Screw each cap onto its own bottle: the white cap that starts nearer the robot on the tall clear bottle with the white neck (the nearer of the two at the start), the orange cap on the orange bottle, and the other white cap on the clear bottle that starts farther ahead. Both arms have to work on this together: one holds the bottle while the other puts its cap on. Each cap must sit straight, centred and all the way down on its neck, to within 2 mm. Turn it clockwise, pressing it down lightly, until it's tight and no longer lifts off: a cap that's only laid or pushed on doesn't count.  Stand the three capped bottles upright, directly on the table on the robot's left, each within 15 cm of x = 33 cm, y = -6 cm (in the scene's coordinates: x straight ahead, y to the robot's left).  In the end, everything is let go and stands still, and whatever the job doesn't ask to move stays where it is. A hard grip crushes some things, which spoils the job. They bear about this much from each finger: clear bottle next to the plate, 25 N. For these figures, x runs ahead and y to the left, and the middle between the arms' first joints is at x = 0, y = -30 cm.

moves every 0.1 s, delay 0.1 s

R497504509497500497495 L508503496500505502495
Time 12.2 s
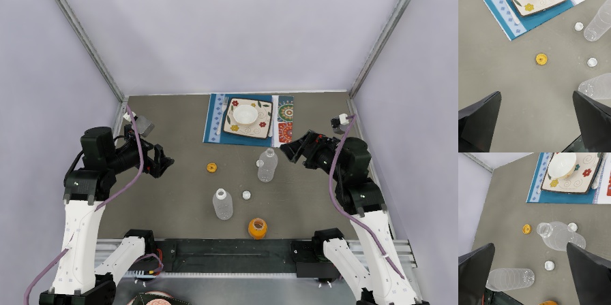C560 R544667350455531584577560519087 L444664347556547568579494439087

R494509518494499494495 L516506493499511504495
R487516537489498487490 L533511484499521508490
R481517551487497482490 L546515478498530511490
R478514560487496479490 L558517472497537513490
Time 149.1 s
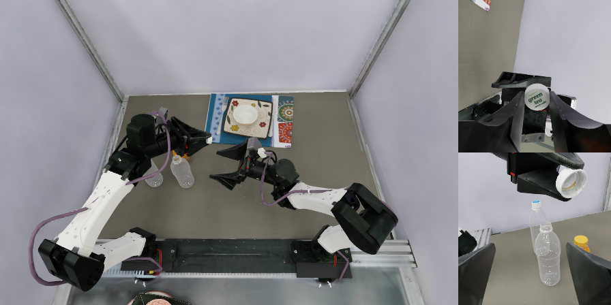C560 R481678342406474524521512597085 L477661358570539560532408522029

R475585505503521480500 L432554483476483566500
R479576506504520480500 L429548479474486566500
R480572509504518481500 L427543476472488566500
R480557514504514486500 L433537475474490560500
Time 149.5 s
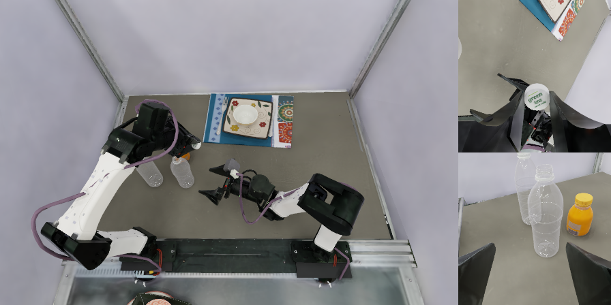C560 R472704340407495538537508593085 L465670358528576558568441544029

R477539517504511492500 L438531476477492555500
R477518517505507498500 L449527477483495542500
R480506513505504501500 L458521481488497532500
R487500506504501502500 L469511485493498521500
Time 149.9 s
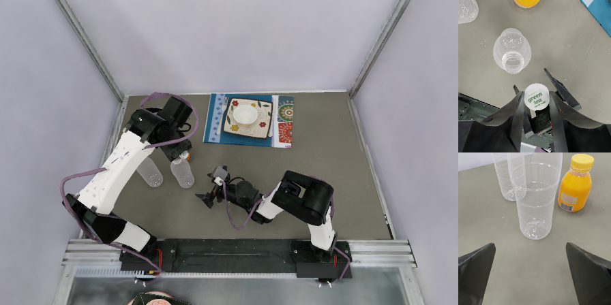C560 R467719344412506547547501588085 L453679355488590543581484556029

R491498502503500502500 L477507488495498514500
R493498499502499502500 L483507490495499511500
R494498498 L486507490495499509500
R493499497 L487507491495500508500
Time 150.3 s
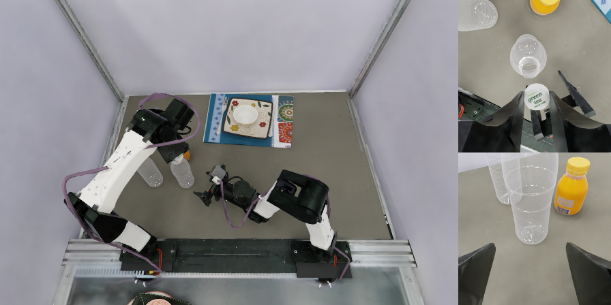C560 R466719346413504549549501587085 L450680354480589542581491557029

R493499497 L488506490495500508500
R493500497 L488506491495500508500
R493500497 L488506491495500508500
R493500497 L488506491496500508500
R493500497 L488506491496500508500
R493499497 L488506491495500508500
R494500497 L489505491496499507500
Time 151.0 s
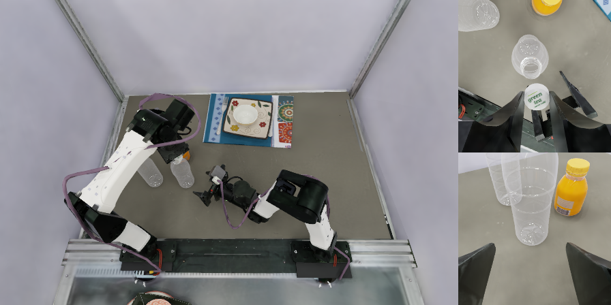C560 R465719346413504549549501587085 L450680354479589541582493557029

R497499498 L489504491496500507500
R498499499 L489504491496500507500
R498499499 L489504491496500507500
R498500499 L489505491496499507500
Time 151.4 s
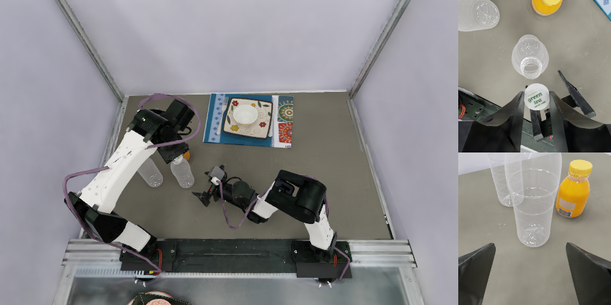C560 R464719345413503549549500587085 L450680354479589541582493557029

L489505491496500507500
R498500499 L490504492496499506500
R498500499 L491504493496499506500
L492503494497499505500
